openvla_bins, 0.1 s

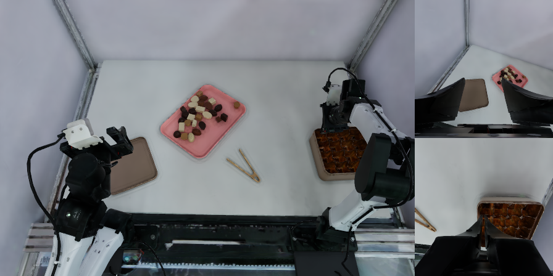R 410 -31 997, -5 5 100, 100 -5 5, 0. L -275 -11 764, -20 -81 56, 95 -30 -8, 90. Camera 946, -1 -51 -86

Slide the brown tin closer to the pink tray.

128 127 128 128 128 128 0 128 128 128 128 128 128 255
